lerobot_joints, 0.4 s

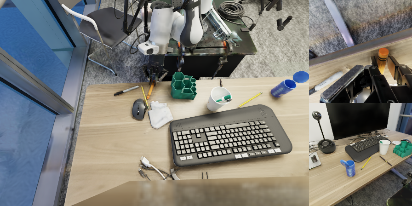R joints -46 46 21 -128 26 199 -45, 526 -273 17, 40 -11 -91, 28 96 0, 24. Camera 958 -261 651, -44 0 -90, -2 100 1
{"j1.pos": -46.0, "j2.pos": 46.3, "j3.pos": 21.1, "j4.pos": -127.7, "j5.pos": 26.1, "j6.pos": 198.7, "j7.pos": -45.0, "grip.pos": 28}

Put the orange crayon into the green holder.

{"j1.pos": -45.4, "j2.pos": 46.4, "j3.pos": 20.8, "j4.pos": -127.3, "j5.pos": 26.6, "j6.pos": 198.5, "j7.pos": -44.8, "grip.pos": 27}
